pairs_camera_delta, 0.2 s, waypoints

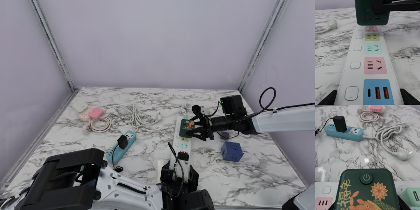R 136 98 615, -89 20 42, 20 -64 75, 58. L 87 239 566, 19 -35 92, 98 14 -15, 78. Camera 575, 2 -76 -65

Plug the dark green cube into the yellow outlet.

R: position x=+2 y=+10 z=+5 rotation rx=-0.6 ry=+0.0 rz=+0.2 grip=-41 | L: position x=-8 y=+25 z=+14 rotation rx=-2.8 ry=-1.0 rz=+3.4 grip=-41
